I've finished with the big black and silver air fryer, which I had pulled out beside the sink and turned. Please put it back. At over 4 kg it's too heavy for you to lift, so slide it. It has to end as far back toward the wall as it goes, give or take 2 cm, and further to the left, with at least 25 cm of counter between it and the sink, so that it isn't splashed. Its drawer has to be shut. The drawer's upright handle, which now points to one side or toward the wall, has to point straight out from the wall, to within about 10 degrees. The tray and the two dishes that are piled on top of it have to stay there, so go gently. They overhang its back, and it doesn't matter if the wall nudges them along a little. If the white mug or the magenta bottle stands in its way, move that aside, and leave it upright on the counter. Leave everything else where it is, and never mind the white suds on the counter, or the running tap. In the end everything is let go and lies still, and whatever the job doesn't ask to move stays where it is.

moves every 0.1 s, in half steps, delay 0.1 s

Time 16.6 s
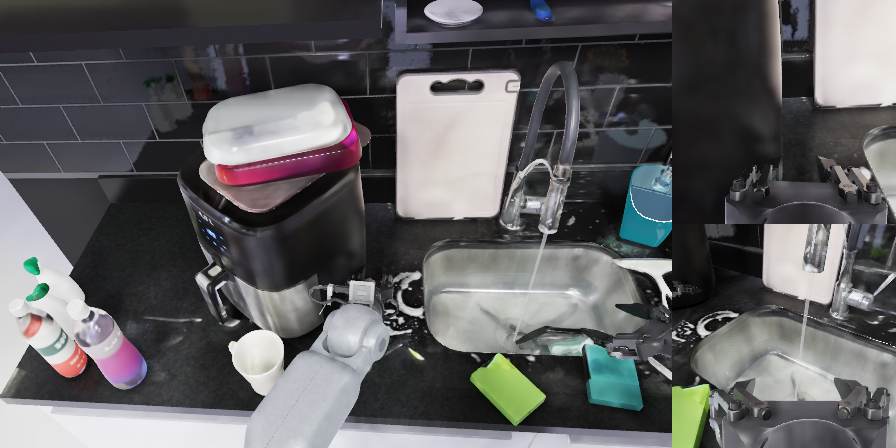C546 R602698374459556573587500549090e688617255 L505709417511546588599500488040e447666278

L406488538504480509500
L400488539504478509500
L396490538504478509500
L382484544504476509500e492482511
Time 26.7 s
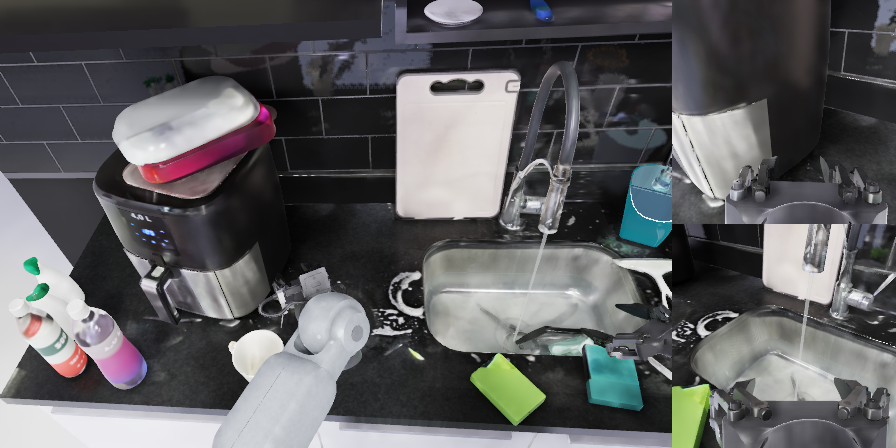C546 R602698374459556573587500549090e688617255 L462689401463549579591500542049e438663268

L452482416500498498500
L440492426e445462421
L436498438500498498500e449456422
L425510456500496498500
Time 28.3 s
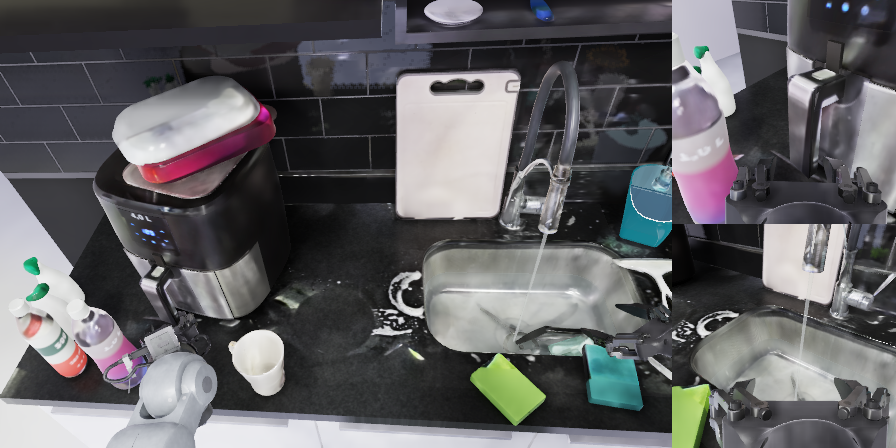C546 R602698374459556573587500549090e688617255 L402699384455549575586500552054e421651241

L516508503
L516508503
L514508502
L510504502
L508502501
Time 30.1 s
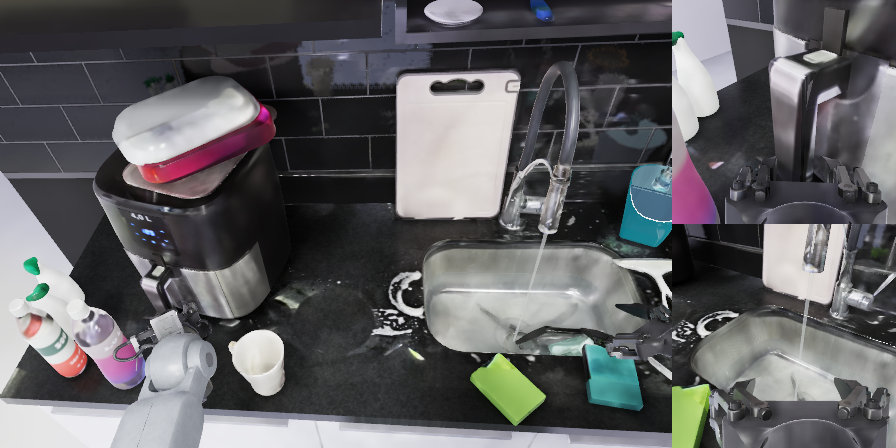C546 R602698374459556573587500549090e688617255 L398709398456549575586499551048e426656254

L557496533505508495500
L572494539505512493500
L587490546508514491500
L593486549508514491506e520518522
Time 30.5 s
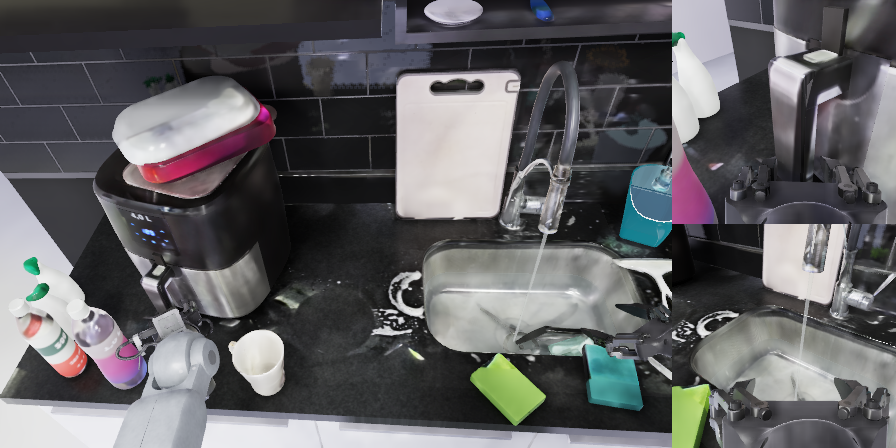C546 R602698374459556573587500549090e688617255 L397709398454549574585500552047e427657256

L613484563508516489500e527522531
L622482567510518488500e525520533
L615480563510516490500
L615474561510516490500e519512530
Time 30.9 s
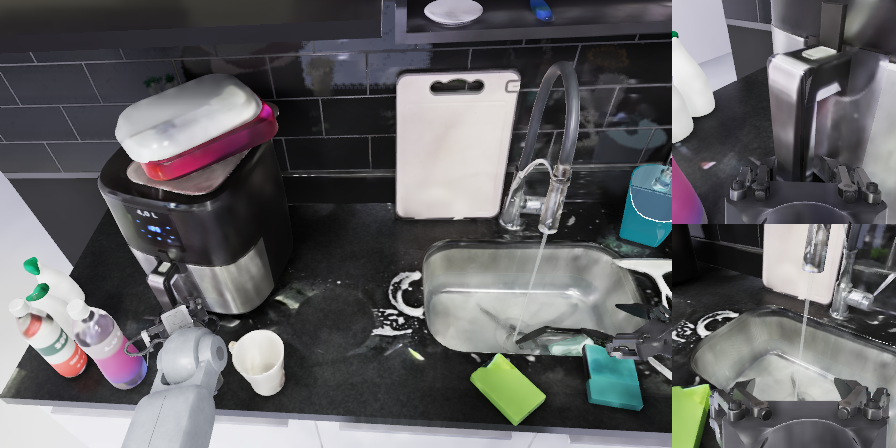C546 R602698374459556573587500549090e688617255 L400709400454549574585500553049e429659257

L609476560510516492500
L602476557508516491500
L596472556509514494500e519508530
L594470555509512494500
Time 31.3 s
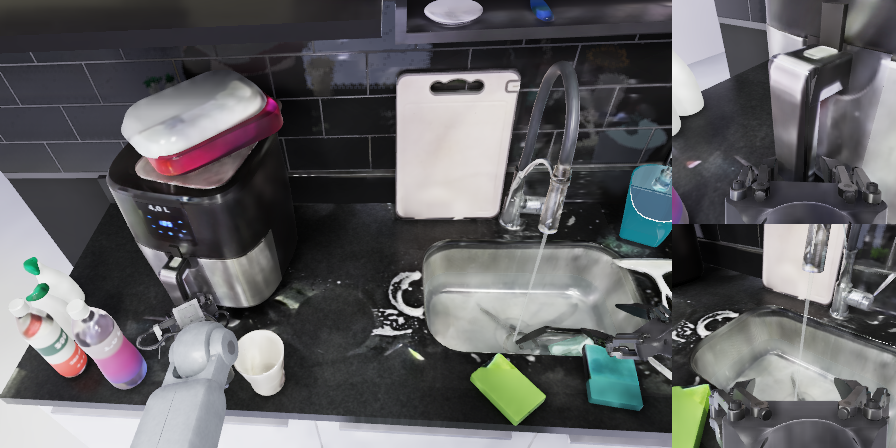C546 R602698374459556573587500549090e688617255 L407710404455550574586499552049e431660260

L588470552509512494500
L598466562510512492500e524508537
L595468560510514492500
L584470552509512494500
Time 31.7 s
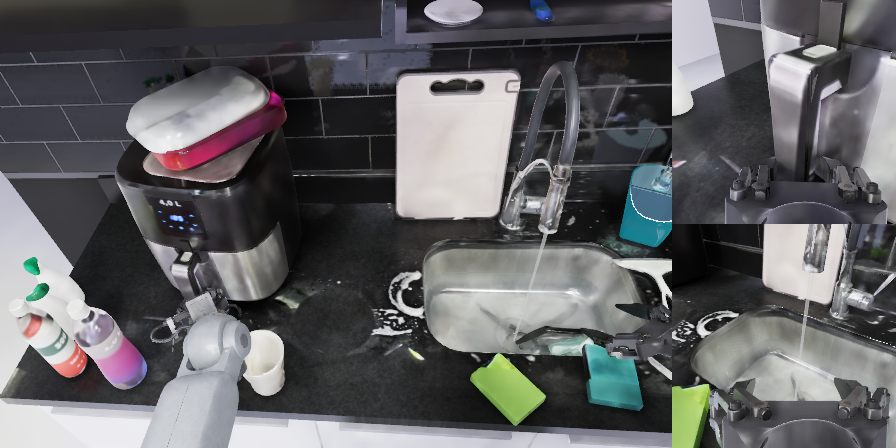C546 R602698374459556573587500549090e688617255 L413710408457550575586498550049e433661263

L565472544509508496500
L566472549509508496500e519504532
L569474547507508495500
L578472553509512494500e519502532
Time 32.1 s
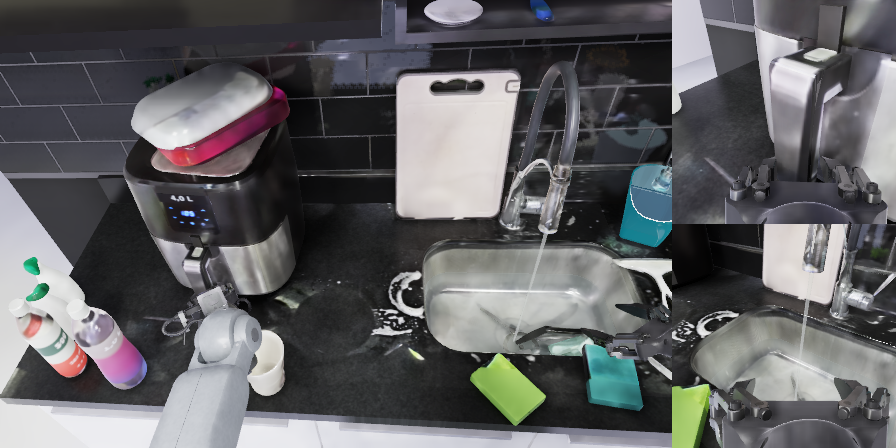C546 R602698374459556573587500549090e688617255 L415709409455549575586499552047e435661265

L587470558509512494500e522502536
L595468570511512494500e528502546
L586468562509512494500
L604458580512514492500e530500550
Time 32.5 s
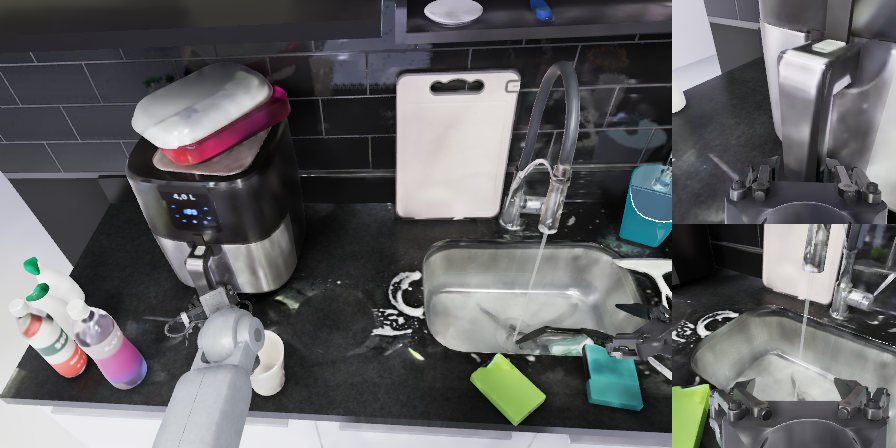C546 R602698374459556573587500549090e688617255 L415711409455550574585500552046e435662266

L601458573512514492500e526498545
L605450580514514492500e530498550
L593450572511514494500
L609438593516514493500e534496561
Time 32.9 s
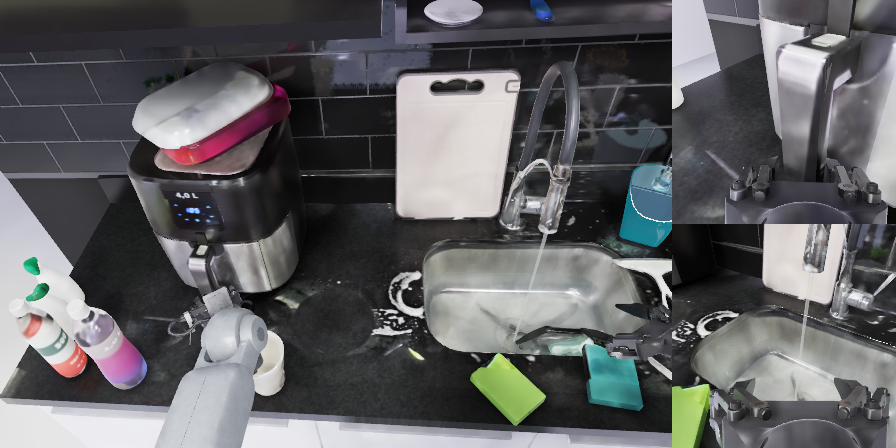C546 R602698374459556573587500549090e688617255 L417712410454551573585501553046e436662267

L598442579516514493500e524496545
L578448561513514494500
L592434578516516493500e521494540
L562448550513512494500
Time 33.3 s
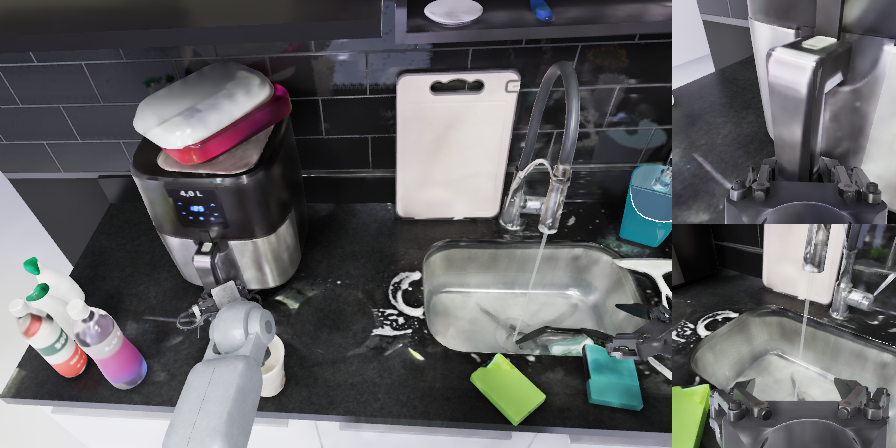C546 R602698374459556573587500549090e688617255 L418713410455551573585501552046e437662269

L575430566516514493500e511490530
L551446544513510496500
L566430563515512495500e509490530
L547446545511508496500
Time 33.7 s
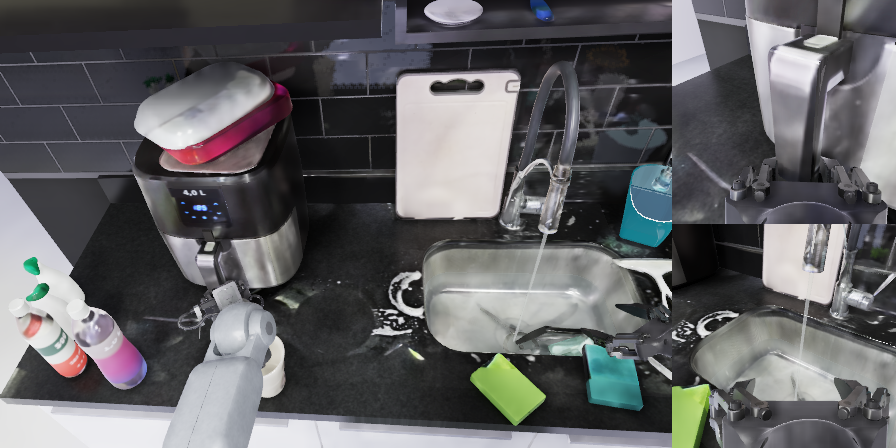C546 R602698374459556573587500549090e688617255 L421711413457551575586499550046e437662269

L537458533511506496500
L537460531511506496500
L500500500500500500500
hold
L502496500
L504496501
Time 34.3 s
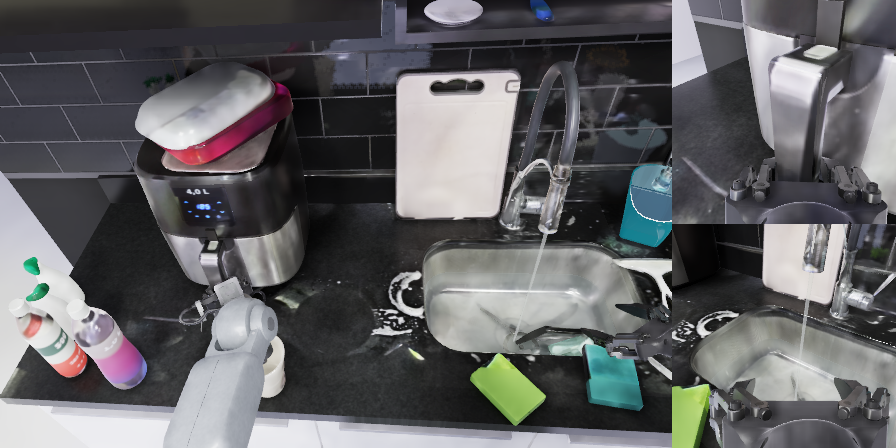C546 R602698374459556573587500549090e688617255 L422710414457551575586499550046e437662270

L504496503
L504496503
L504496503
L504498503
L504498503
L504498503
L504498503
L504498503
L507484493500500500514
L513472486
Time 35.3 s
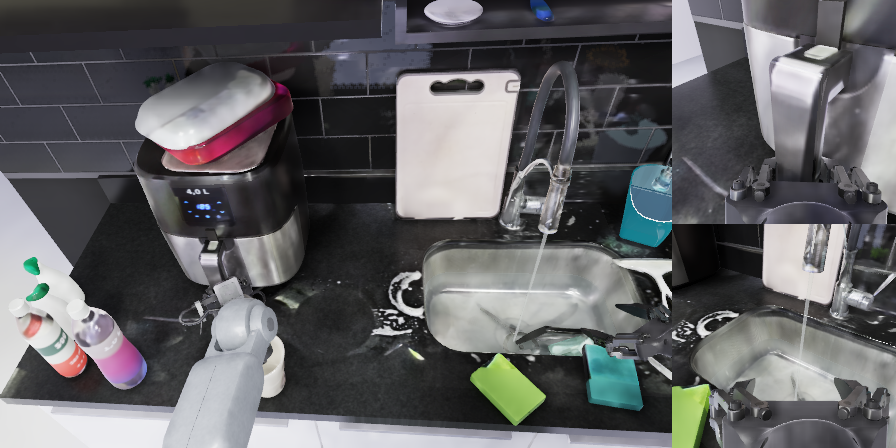C546 R602698374459556573587500549090e688617255 L422710413457551575587499550047e437661270

L514460478
L510460469500500500496
L512454457
L512450447500500502504
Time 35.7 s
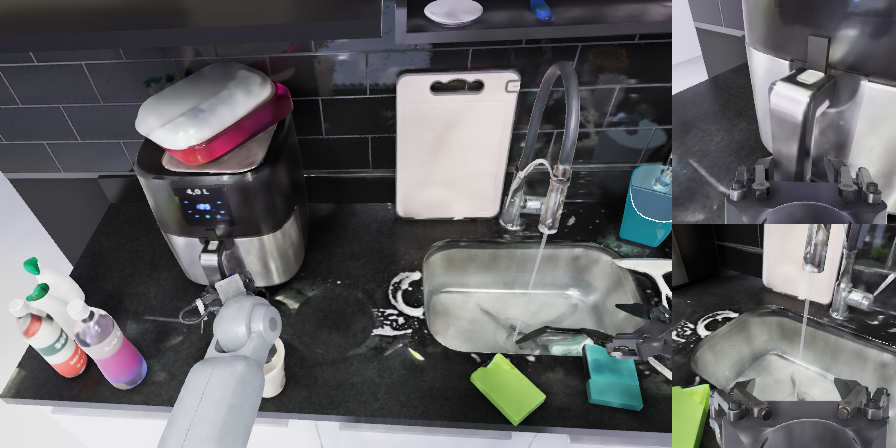C546 R602698374459556573587500549090e688617255 L426702409458551575587498550056e434661265

L513448441500500502508
L513450437500500500507
L511460449e470476462
L506472465e474474475
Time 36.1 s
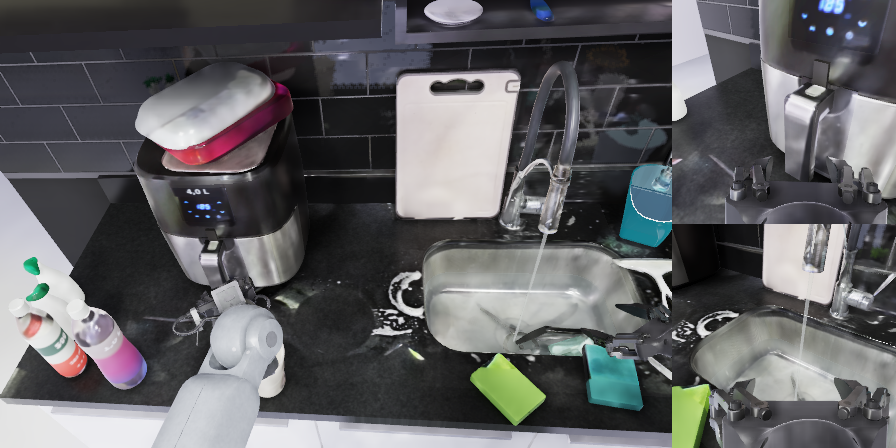C546 R602698374459556573587500549090e688617255 L430691396459551576587497550062e429658257

L499486482
L493496493
L491502496
L489502496
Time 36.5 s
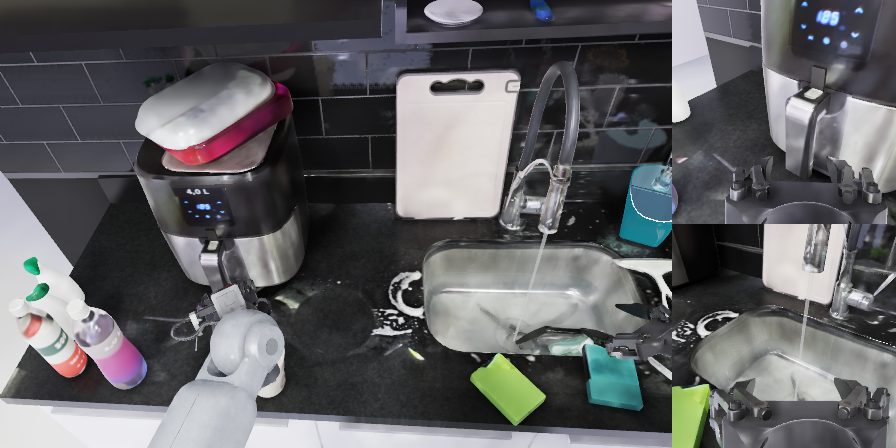C546 R602698374459556573587500549090e688617255 L431689394459550576587497549062e426656254

L491502496
L490502498
L492502499
L492500499
L496500499
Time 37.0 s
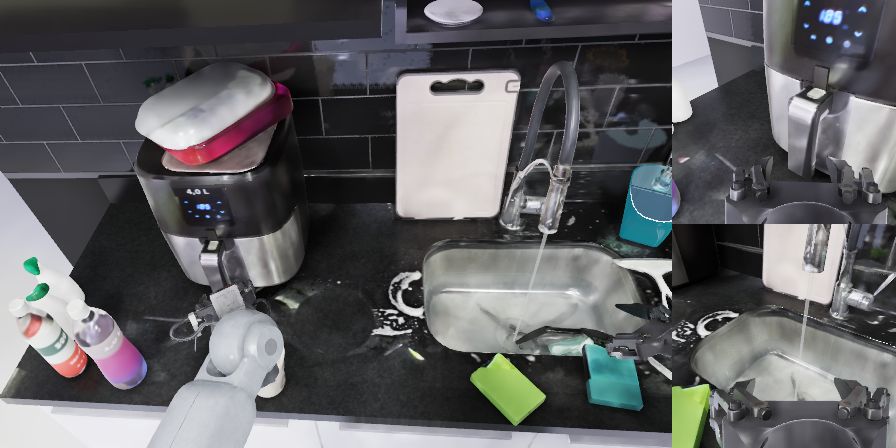C546 R602698374459556573587500549090e688617255 L430689394458551576587498549062e426656254

hold
hold
hold
hold
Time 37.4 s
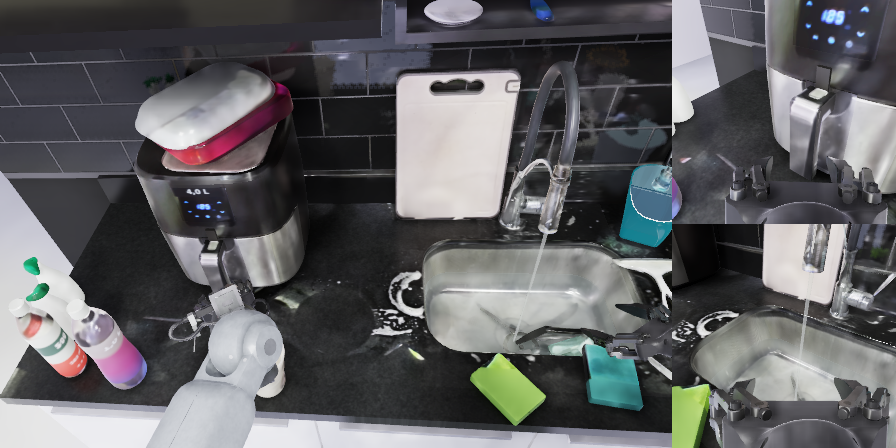C546 R602698374459556573587500549090e688617255 L429689394458551575587498550062e426656254

hold
hold
hold
hold
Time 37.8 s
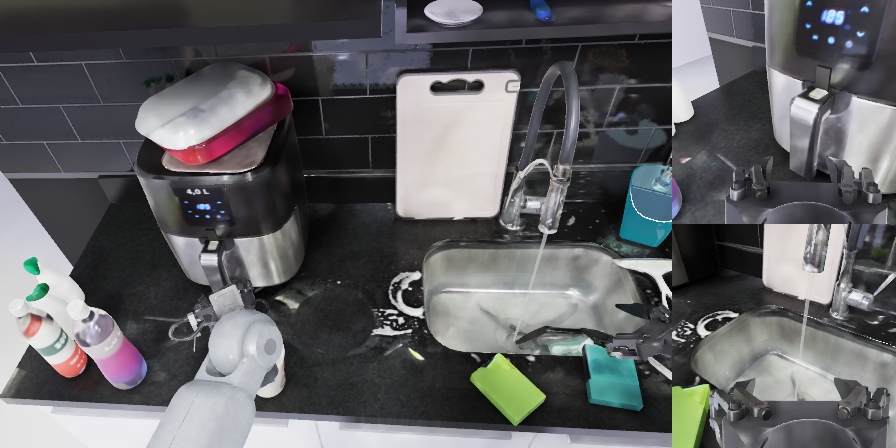C546 R602698374459556573587500549090e688617255 L429689394458551575587498550062e426656254

hold
hold
hold
hold
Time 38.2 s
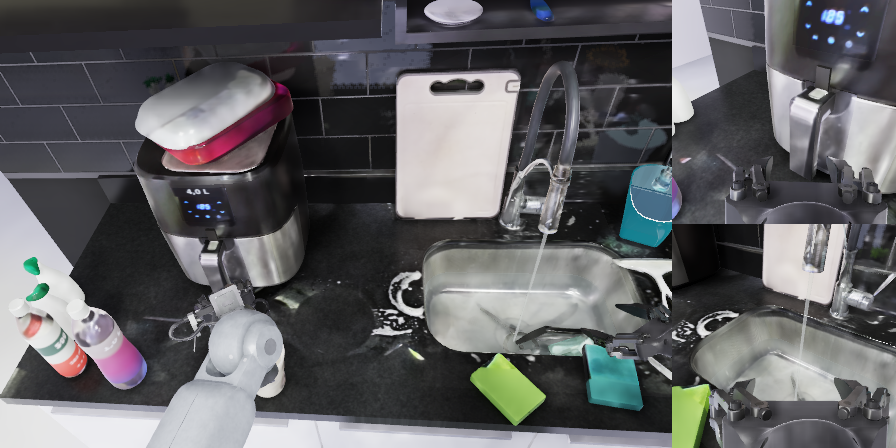C546 R602698374459556573587500549090e688617255 L429689394458551575587498550062e426656254

hold
hold
hold
hold
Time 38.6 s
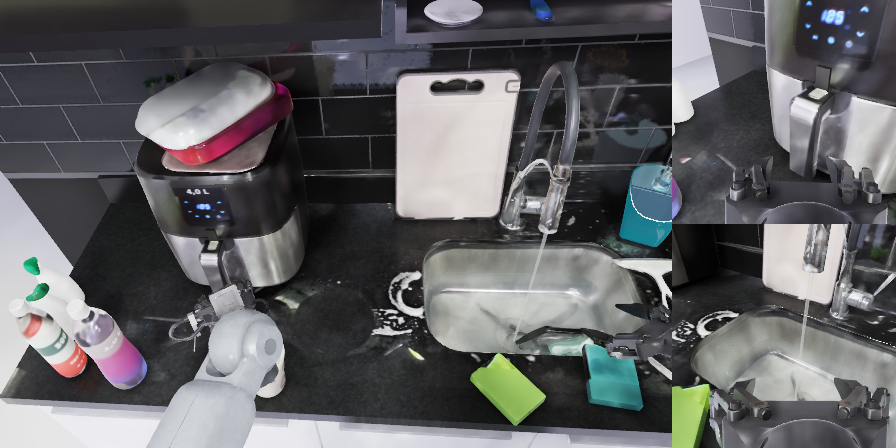C546 R602698374459556573587500549090e688617255 L429689394458551575587498550062e426656254

done
